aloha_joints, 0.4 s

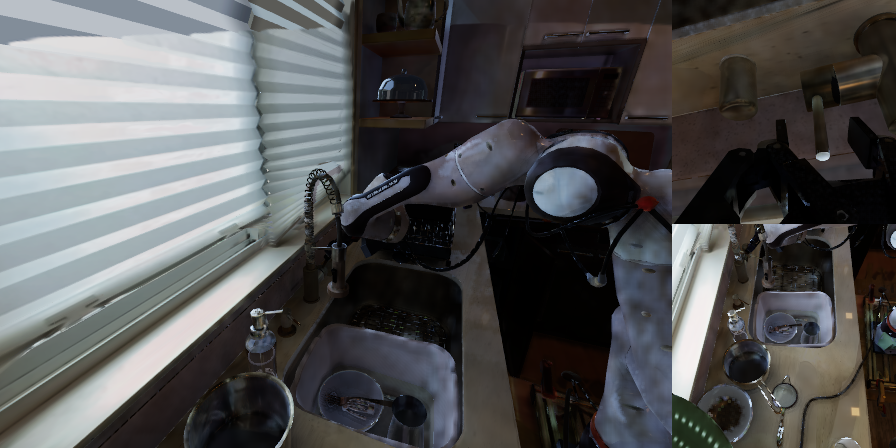R joints -2 19 -18 -111 34 163 -36, 703 -255 382, 57 -11 -81, 20 98 1, 51. Camera 322 528 836, 40 -84 -37, -90 -43 0
[-0.028, 0.329, -0.322, -1.937, 0.601, 2.846, -0.631, 0.58]

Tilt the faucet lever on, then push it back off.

[-0.037, 0.365, -0.309, -1.900, 0.642, 2.853, -0.673, 0.58]
